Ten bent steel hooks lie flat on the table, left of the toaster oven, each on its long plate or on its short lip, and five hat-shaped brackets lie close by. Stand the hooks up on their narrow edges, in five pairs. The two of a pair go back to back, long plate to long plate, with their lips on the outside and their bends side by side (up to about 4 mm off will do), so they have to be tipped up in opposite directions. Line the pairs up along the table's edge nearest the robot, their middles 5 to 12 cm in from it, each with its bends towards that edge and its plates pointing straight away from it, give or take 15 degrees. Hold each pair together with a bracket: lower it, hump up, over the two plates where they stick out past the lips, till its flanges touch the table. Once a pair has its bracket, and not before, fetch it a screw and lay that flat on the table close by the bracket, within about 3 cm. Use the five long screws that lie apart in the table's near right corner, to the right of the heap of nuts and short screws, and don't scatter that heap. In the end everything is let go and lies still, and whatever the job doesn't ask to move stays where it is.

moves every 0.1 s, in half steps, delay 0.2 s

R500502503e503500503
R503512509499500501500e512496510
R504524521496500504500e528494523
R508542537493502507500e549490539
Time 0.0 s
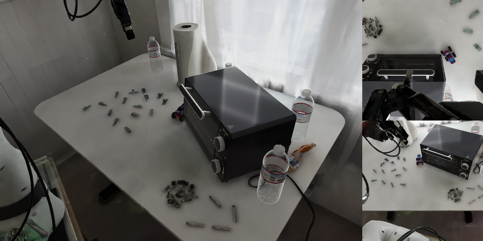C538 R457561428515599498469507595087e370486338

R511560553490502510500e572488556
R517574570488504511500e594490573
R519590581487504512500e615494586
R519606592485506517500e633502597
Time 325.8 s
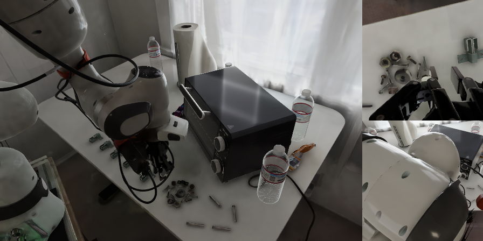C538 R472647369494600500445496583026e419491332

R573494447500538508500
R576498444500540511500
R571500447498540510500
R573504450498542510500
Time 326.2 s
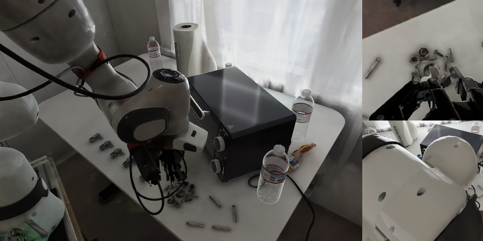C538 R481646361490600500457495590026e421492327

R575508451497544511500
R570510455497540511500
R575514451494540511500
R576518447494542511500
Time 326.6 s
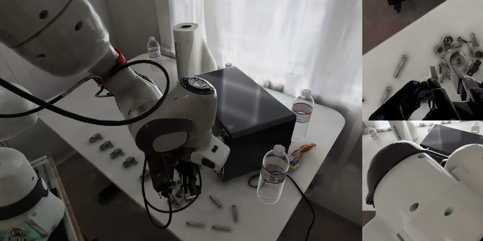C538 R491646350485599502476494597026e425497320

R573520450494540511500
R569522451493538510500
R563526456493534510500
R555526462493532510500
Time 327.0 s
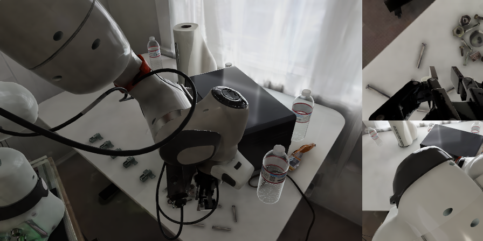C538 R501647342481598504494495600026e431502314

R547524469491528508500
R540522473491524508500
R532518478491518505500
R526518481491514505500
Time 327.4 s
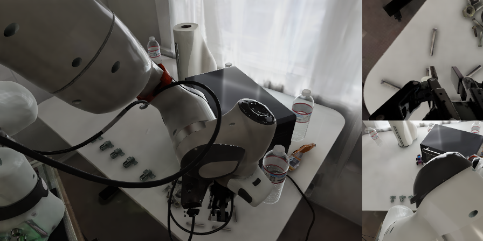C538 R507649337478597505505496600026e435506311

R522518482491514503500
R520518481491514503500
R519520482490512504500
R519520479490512504500
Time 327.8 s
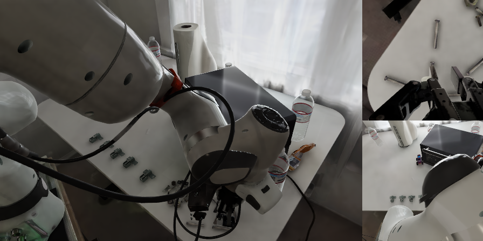C538 R510651336476597506510496599026e438509310

R515518483491510503500
R512516486491508503500
R507514487491506503500
R506512489490506501500
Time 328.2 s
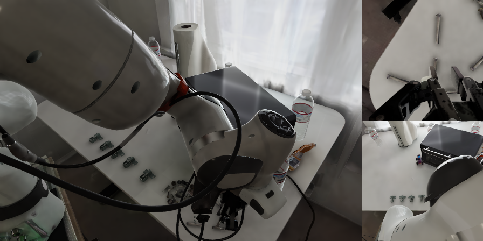C538 R511652334475597507513496599026e439511309

R506510489490506501500
R506510489490506501500
R504508490492504500500
R504506493494502500500
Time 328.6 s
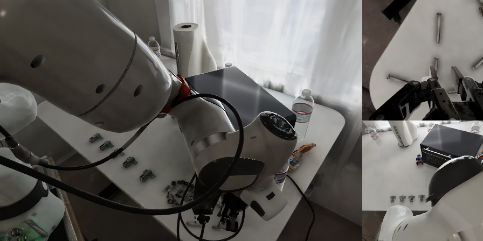C538 R512653334475597506514497599026e440511309

R502504496
hold
hold
hold
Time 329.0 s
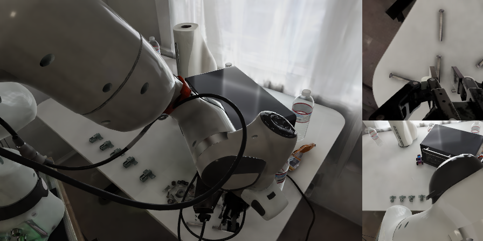C538 R512654333475597503515501599026e441512310

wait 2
R496506501500502500500
R493514501500506500500
R492518500500506500500
R490520501500506500500
R493520501501506499500
R496520504501506499500
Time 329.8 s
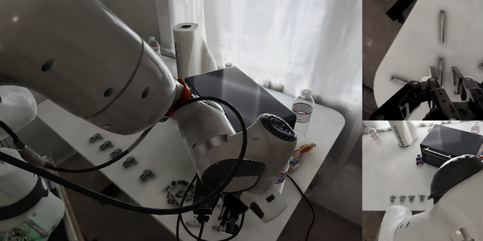C538 R511655333474597503518501598026e441513309

R497518506502504496500
R501516507
R503514506
R503510506
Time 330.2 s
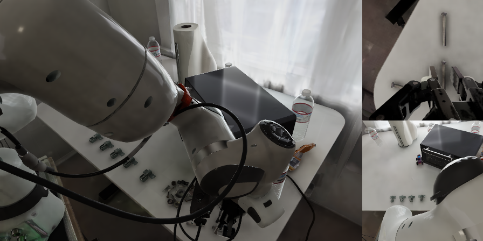C538 R510658332473596504520501598026e442514309

R503508506
R504506504
R504504504
R501504504
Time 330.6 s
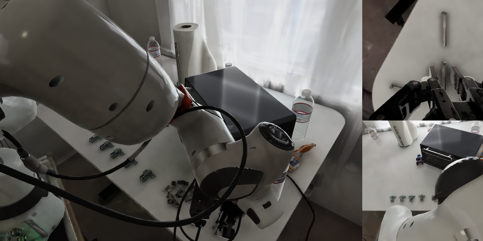C538 R510659332473596504520501598026e442514308

R497502503
R496500501
hold
hold
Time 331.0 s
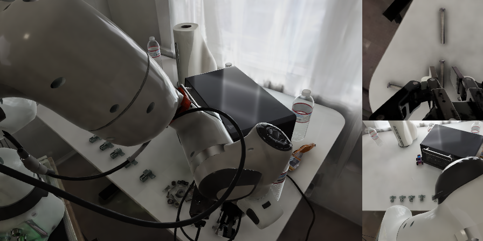C538 R511659333475597505520500598026e442514309

hold
hold
hold
hold
hold
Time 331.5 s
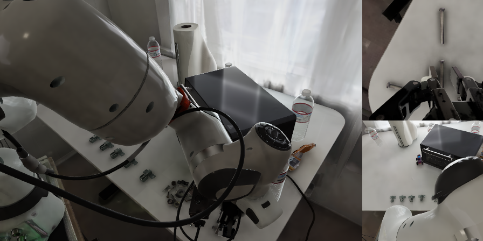C538 R511659333476597505520500598026e442514309

hold
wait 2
R501498499500502500474
R501498499500502500474
R500498500500500500476
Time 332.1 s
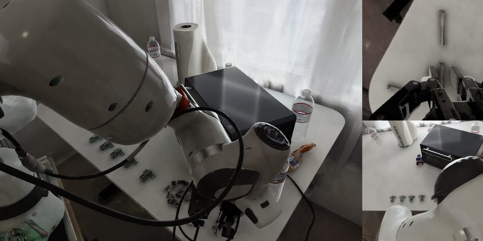C538 R510659333475597505520500598025e442514309

R501500501501500501485
R500500503501500501494
R501500501501500501495
R501500501501500501495
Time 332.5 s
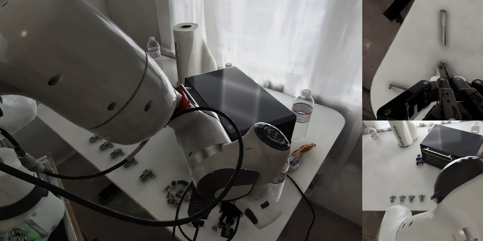C538 R510659333475597505521501598005e442514309

R501500501501500501495
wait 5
R501498501
R501494501
R501488501
R496472507
R486454511500500500495
R463446522499502499495
R437442530499504499495
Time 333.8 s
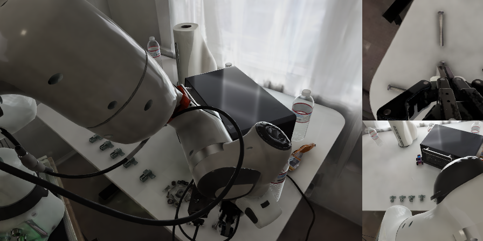C538 R510658334475597506522500598005e442513309

R420448532496506498495
R410458536494508497495
R408468540493510496495
R407476544494510494495
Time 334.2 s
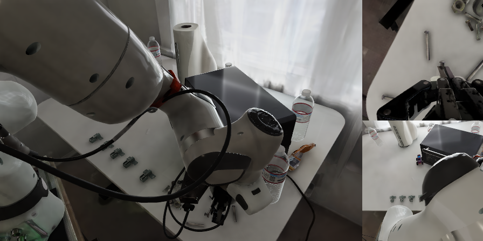C538 R504652339473596508523499597005e437508311

R430484531494508494495
R433486531493510493495
R435486537495510491495
R429484548495512491495
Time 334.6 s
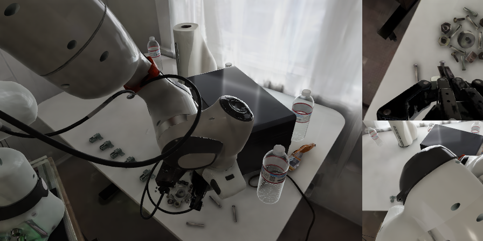C538 R493649347472596508526499596005e432501316

R445486533495510491495
R445486535493510493495
R445488538493510493495
R439488549493512493495
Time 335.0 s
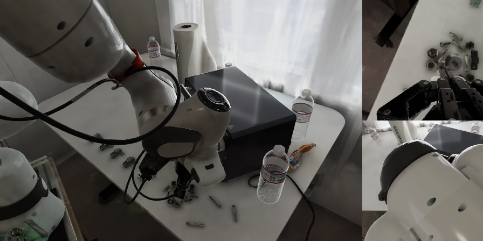C538 R483648356473596510531499595005e427497321

R454490533493508493495
R454492536492510491495
R455492540492510491495
R448494552493512490495
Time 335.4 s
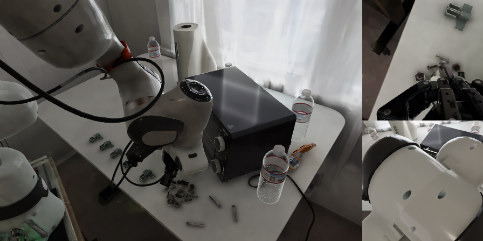C538 R476647364473596511534499594005e424494326

R459494536492508491495
R459496536492508491495
R459496539492510491495
R456496553495512491495
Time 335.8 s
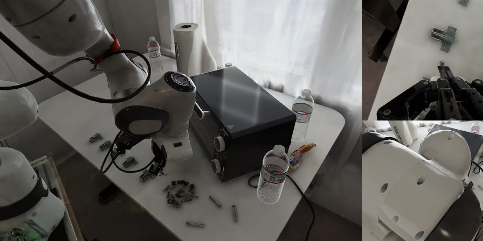C538 R468646374473596511537499593005e421492332

R468498536493510490495
R467500537492510491495
R466502540492510491495
R459502556493512493495
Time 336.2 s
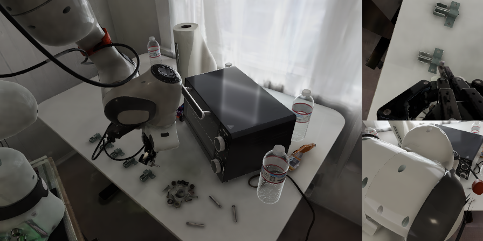C538 R461646382474596513541499591005e419490336

R469502543495508491495
R469502549493508490495
R468504553493510490495
R459504564493512490495
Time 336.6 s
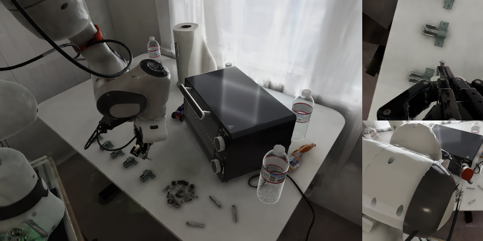C538 R454646391474596513545500589005e417489340

R469504549495508491495
R468504553496508490495
R466504557497510491495
R460504568497512491495
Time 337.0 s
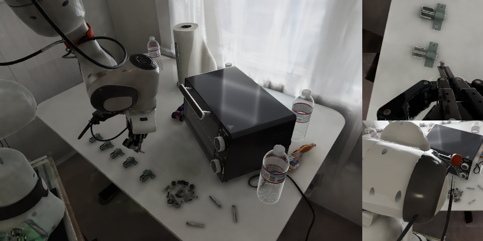C538 R448646399475596512548501588005e417489343

R469504554499510493495
R466506557500510494495
R462506561500512494495
R456508572502512496495
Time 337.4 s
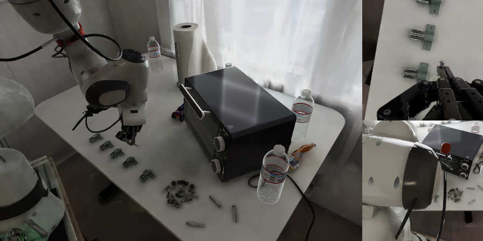C538 R441646409476597512551502586005e417490347

R465506559502510496495
R463506563502510496495
R464504567502510496495
R458506578503512494495
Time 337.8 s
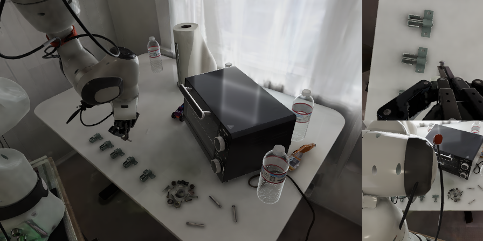C538 R434647416477597512554502584005e418490351

R469504566503508494495
R464506567503508497495
R463506571503510497495
R456508581503512497495
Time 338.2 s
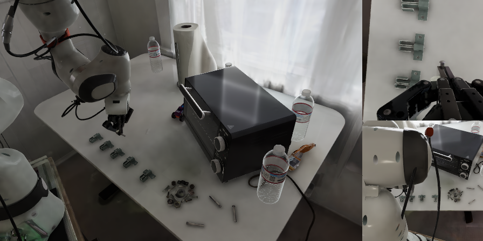C538 R426648425478597513558502582005e419492357

R466506566503508497495
R459512564503508497495
R460516563503510497495
R457518563503510497495
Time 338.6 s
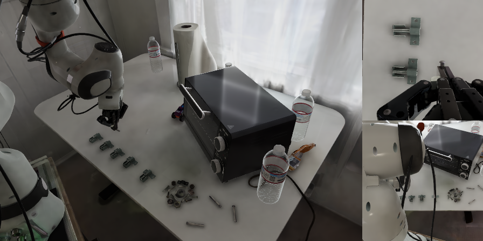C538 R420649433478597513561503580005e420493362

R457518560504508499495
R463520549504506499495
R475522538504506499495
R481524529504506499495
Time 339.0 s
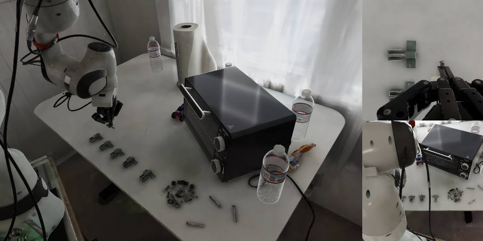C538 R413651440479597514563503577005e420496368

R487522524503504497495
R490518518
R493516513
R494514508506502497495
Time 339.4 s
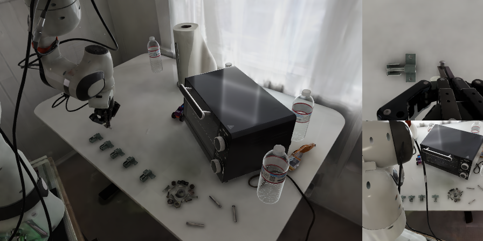C538 R410654443479597514565503576005e420498373

R494514503506502497495
R493516498
R493514496
R494510497
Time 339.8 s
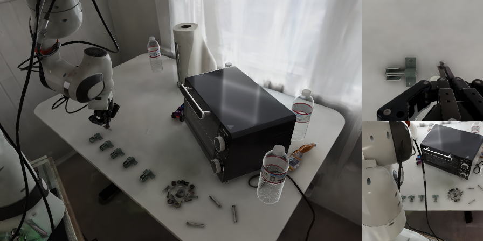C538 R409656443479597515565503576005e421499375

R496506498
hold
hold
hold
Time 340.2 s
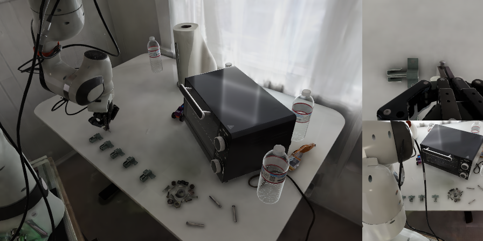C538 R408657443479597515565503576005e422500376

hold
hold
R494502497
R492504494500498500495
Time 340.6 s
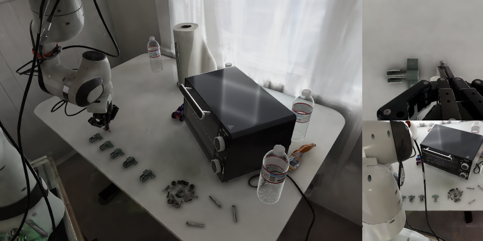C538 R408657443480597516565501576005e421500376

R492504491
R490506490500496500495
R489506488500496500495
R492506491
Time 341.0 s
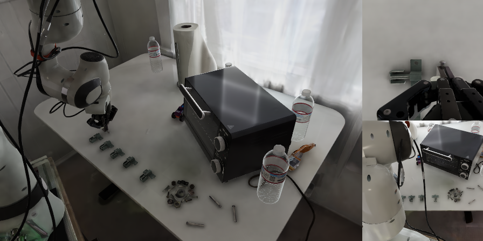C538 R407658442480597516565500576005e421500377

R493504496
hold
hold
hold
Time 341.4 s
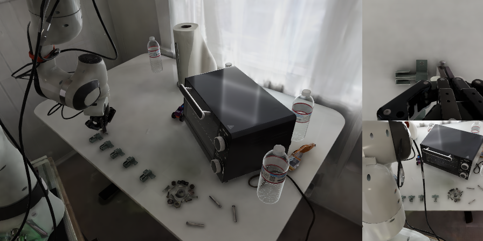C538 R405658441480597516564500577005e421500377

hold
R503500500500498500514
R501500501500498500508
R501500501500498500508
